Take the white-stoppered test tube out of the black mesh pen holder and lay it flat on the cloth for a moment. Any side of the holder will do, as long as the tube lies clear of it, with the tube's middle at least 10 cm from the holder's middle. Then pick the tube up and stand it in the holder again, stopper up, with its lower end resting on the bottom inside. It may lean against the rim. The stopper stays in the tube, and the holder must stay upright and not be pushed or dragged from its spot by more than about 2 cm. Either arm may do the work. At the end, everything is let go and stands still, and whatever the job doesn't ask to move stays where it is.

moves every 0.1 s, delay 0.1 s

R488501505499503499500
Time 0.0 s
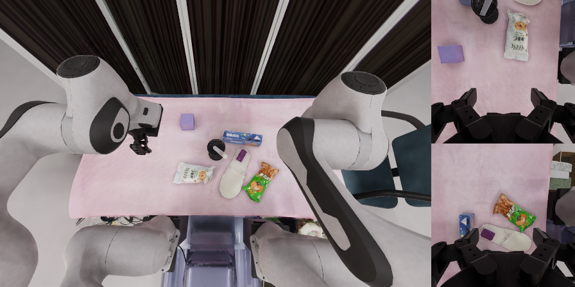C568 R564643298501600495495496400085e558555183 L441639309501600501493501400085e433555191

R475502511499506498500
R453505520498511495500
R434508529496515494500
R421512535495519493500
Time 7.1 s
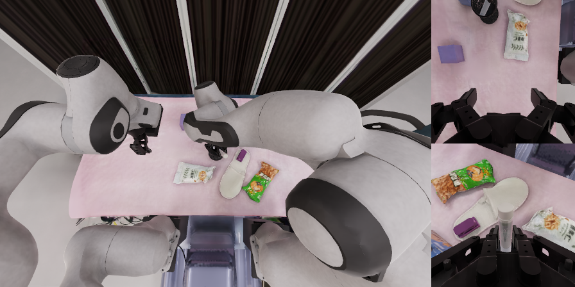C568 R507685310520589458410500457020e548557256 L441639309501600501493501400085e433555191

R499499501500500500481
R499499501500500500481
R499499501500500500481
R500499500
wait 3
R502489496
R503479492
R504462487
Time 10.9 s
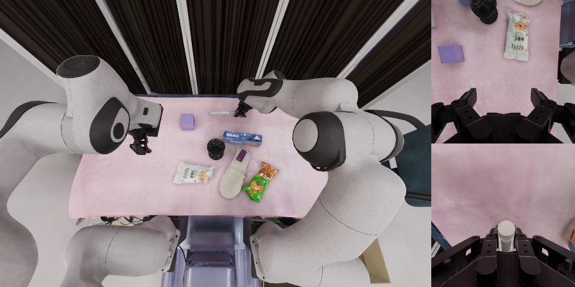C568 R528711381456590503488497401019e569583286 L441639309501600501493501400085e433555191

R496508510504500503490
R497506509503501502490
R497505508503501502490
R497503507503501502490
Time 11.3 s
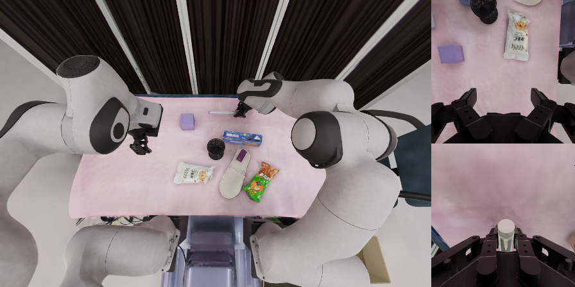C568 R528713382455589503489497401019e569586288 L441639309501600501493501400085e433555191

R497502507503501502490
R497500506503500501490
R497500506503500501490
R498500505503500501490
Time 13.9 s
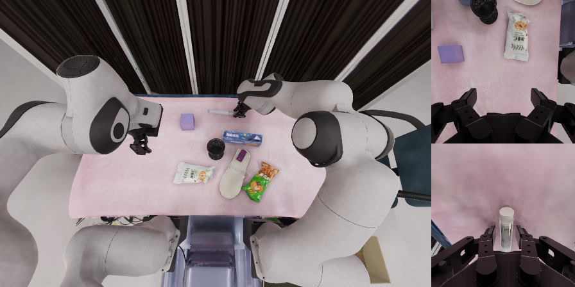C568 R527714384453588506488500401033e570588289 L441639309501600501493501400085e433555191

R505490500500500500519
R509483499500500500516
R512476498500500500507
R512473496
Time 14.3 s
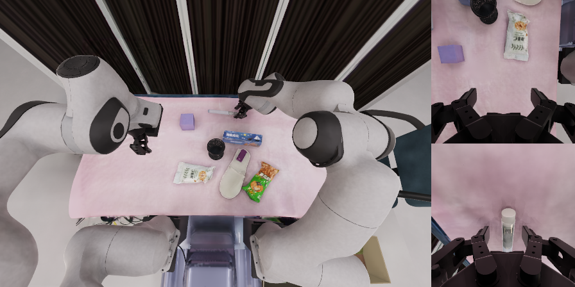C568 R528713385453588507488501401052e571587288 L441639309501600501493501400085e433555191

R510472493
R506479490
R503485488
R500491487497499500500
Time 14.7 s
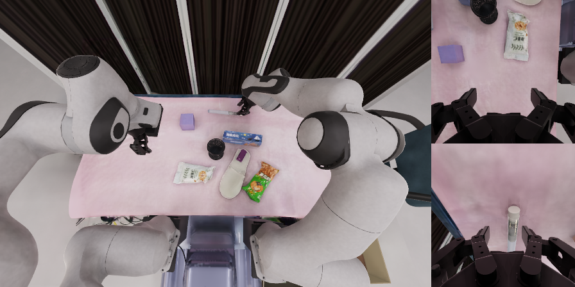C568 R532707387453588508487502401052e572585286 L441639309501600501493501400085e433555191

R500494487497499500500
R500494488
R500494489
R501494491
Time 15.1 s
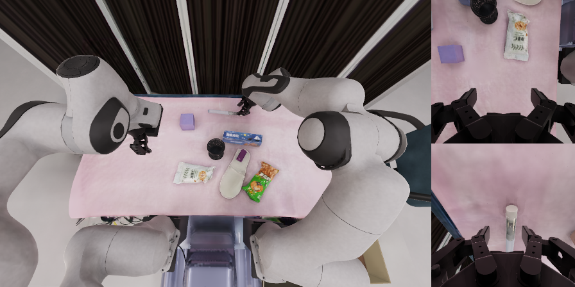C568 R531707385453588507488501401052e572584286 L441639309501600501493501400085e433555191

R501494493
R502496496
R501499498
hold
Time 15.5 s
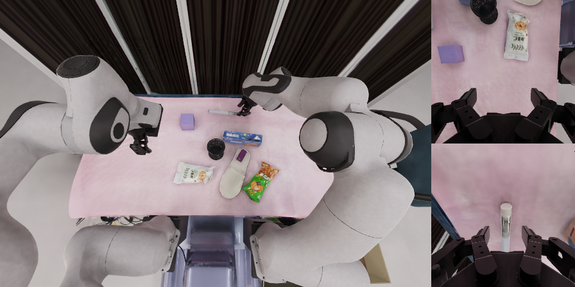C568 R531705383453588506488500401052e572582285 L441639309501600501493501400085e433555191

R500502501
R500502501
R500502502
R500502502
R500502502
R500502502
R500502502
R500502502
R500502502
R500501502
R499501502
R499501502
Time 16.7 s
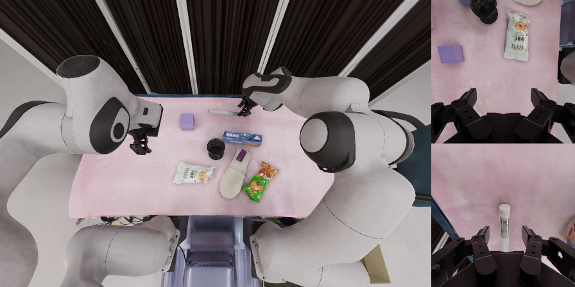C568 R532706383453588505488499401052e572582284 L441639309501600501493501400085e433555191

R499501502
R499501502
R499501502
R499500503
R499500503
R500500502
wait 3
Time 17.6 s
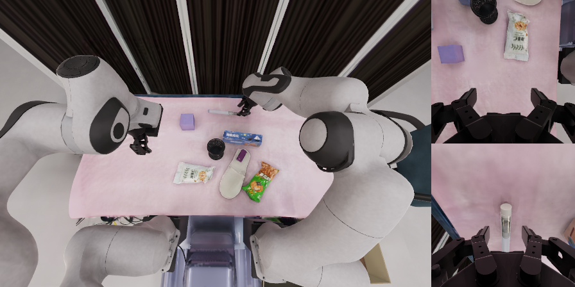C568 R531706383453588505488500401052e571582285 L441639309501600501493501400085e433555191

R494503500
R488506501
R480512502
R474517503
R476520503
R479520504
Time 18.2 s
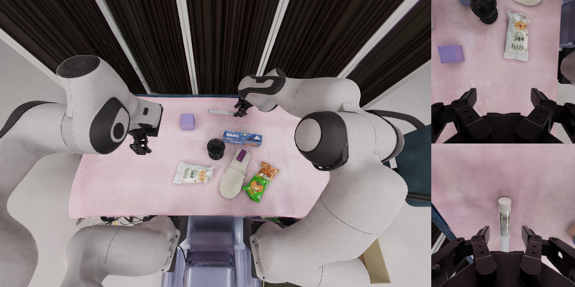C568 R524709383453588505488499401052e569585287 L441639309501600501493501400085e433555191

R487517504501500499490
R493513504501500499490
R498507504501500500493
R501503504
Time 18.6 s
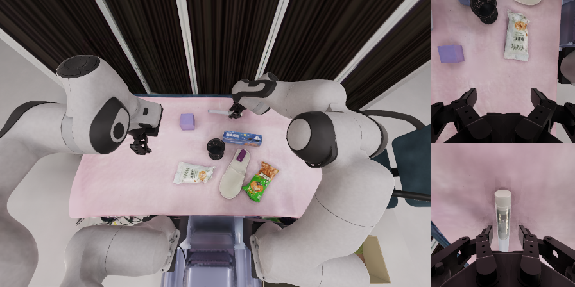C568 R520714384453588505488499401042e567588289 L441639309501600501493501400085e433555191

R502500503
R502499503
R501499502
hold
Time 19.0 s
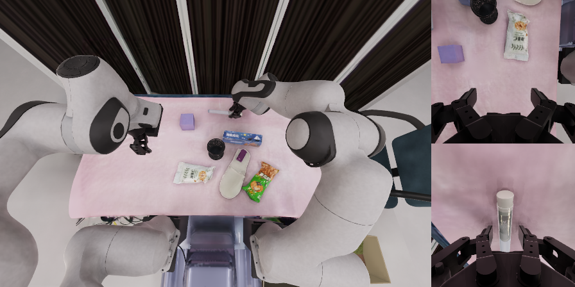C568 R520714384453588505488499401042e567588289 L441639309501600501493501400085e433555191

hold
hold
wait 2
R501500499500499500460
R501500499500499500460
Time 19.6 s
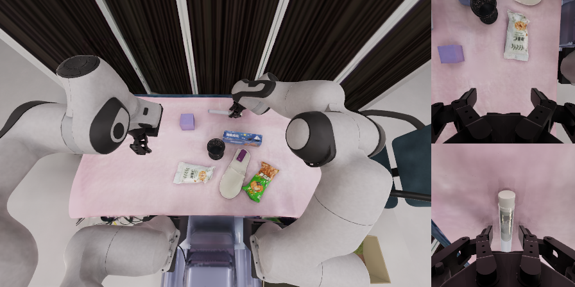C568 R521714385453588506488500401040e567588289 L441639309501600501493501400085e433555191

R501500499500499500462
R501500499500500500471
R500500498500500500480
R500501498500500500481
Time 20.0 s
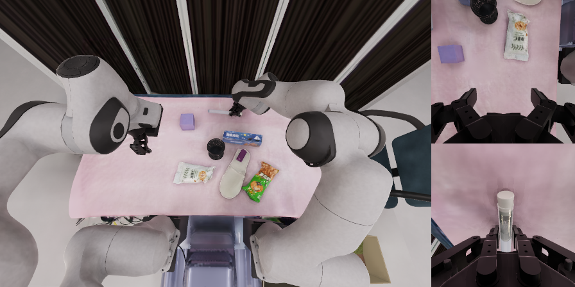C568 R521714385453588506488500401019e567588289 L441639309501600501493501400085e433555191

R500501498500500500481
R500501498
R500501498
R500501498
hold
R500489496499500499490
R500478494499500498490
R501457489498501494490
R501436485497503491490
R499416480495504486490
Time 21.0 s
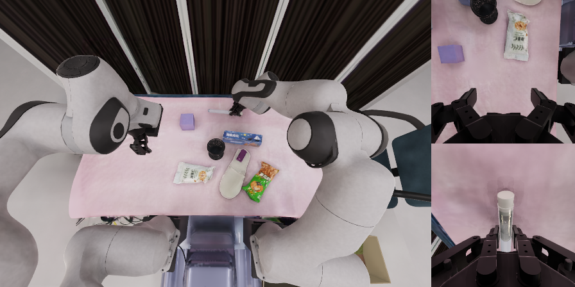C568 R521711385455589506488500401019e567586288 L441639309501600501493501400085e433555191

R499404476494505482490
R499400472493507479490
R499401469494508477490
R500410458493509476490
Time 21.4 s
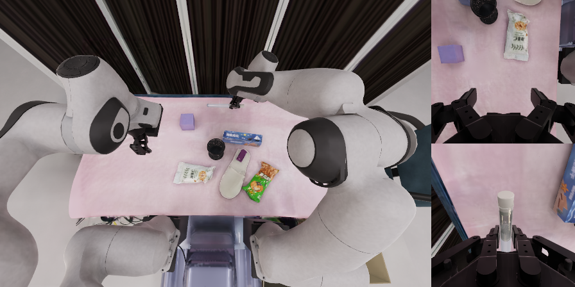C568 R519684380472596502484497401019e559570275 L441639309501600501493501400085e433555191

R501419449493509475490
R501436437493510474490
R501450428493511472490
R499463422493511471490
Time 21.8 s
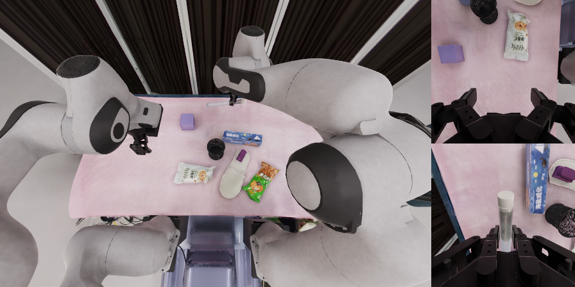C568 R518665366498600496477495403019e552560262 L441639309501600501493501400085e433555191

R498469419493511471490
R497474419494511472490
R496475420494511472490
R497478425495510475490
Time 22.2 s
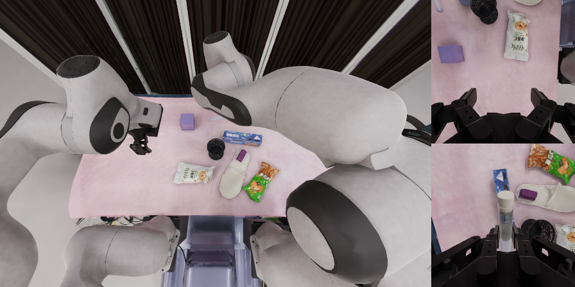C568 R516660346523597487469495405019e548555252 L441639309501600501493501400085e433555191

R497481430496509478490
R500484440498508482490
R503486447499507486490
R505487458500506490490
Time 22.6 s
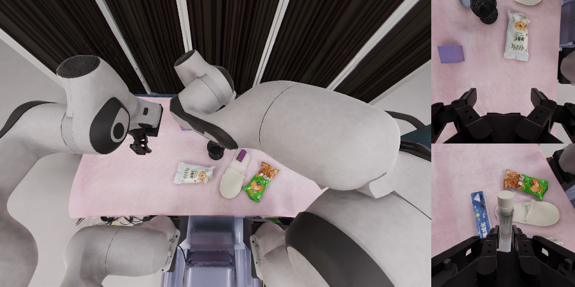C568 R513658327542589480463497407019e546553247 L441639309501600501493501400085e433555191

R506487467500505492490
R506487478500504495490
R505487486501503497490
R504488490501503498490
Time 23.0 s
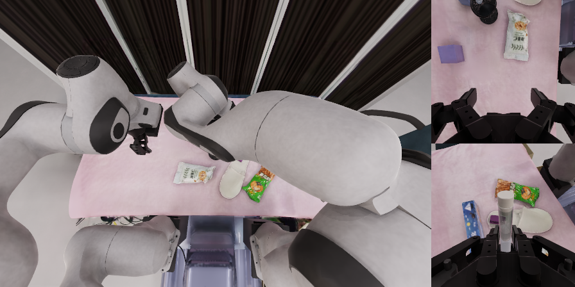C568 R513658319547585478460498408019e545552244 L441639309501600501493501400085e433555191

R504488492501503498490
R503488492501502498490
R503488493
R502489494
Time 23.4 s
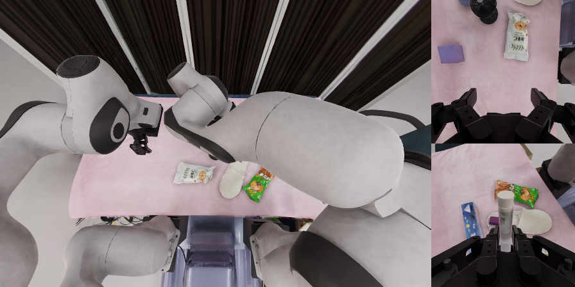C568 R514657318548585478459499409019e546552243 L441639309501600501493501400085e433555191

R502491496
R501496497
hold
R501502500
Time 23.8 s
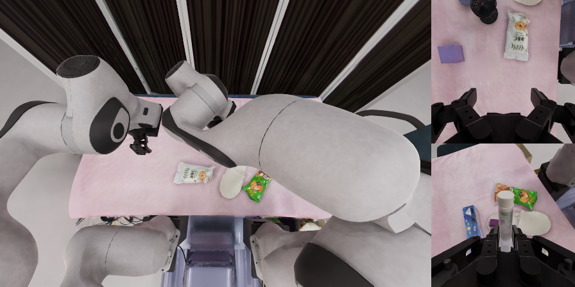C568 R514654316549585479459501409019e546551241 L441639309501600501493501400085e433555191

R500503500
R499502501
R498502501
R497502501
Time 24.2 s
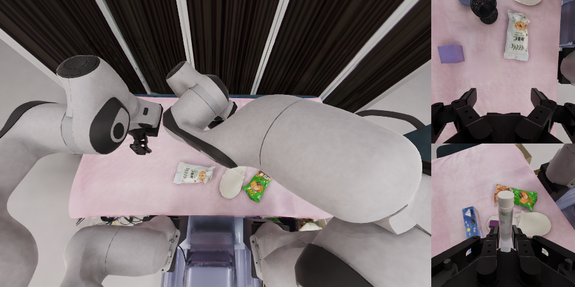C568 R515655316549584478458501409019e546551241 L441639309501600501493501400085e433555191

R497502501
R496509502
R496516502
R494530503
R493541503
R492547504
R492549504
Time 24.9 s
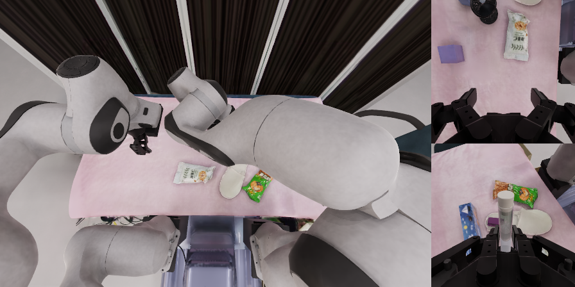C568 R514662316548585477458500409019e545552244 L441639309501600501493501400085e433555191

R492546506
R492542507
R493536508
R493531508
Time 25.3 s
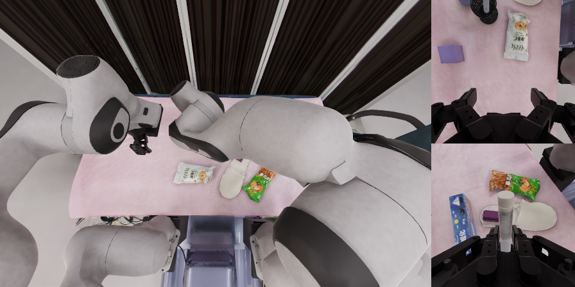C568 R511675316548584476458499409019e542556251 L441639309501600501493501400085e433555191

R494525509
R494522509
R495517509
R495513509
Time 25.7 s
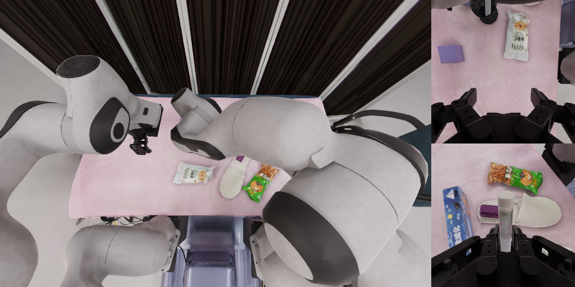C568 R510682316548584476458499409019e540558255 L441639309501600501493501400085e433555191

R496508509
R497505509
R498503509
R498503509
